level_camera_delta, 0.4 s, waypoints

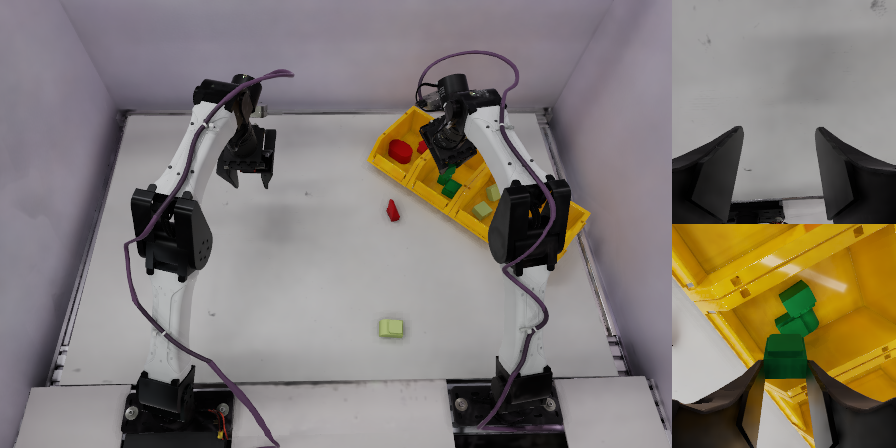R 258 841 651, 1 93 37, 91 -16 39, 31. L -173 818 586, 4 98 19, 100 -4 -4, 60. Camera 952, 1 86 51, 100 -1 0

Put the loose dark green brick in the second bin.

R554473540512462488469 L500500500500500500501
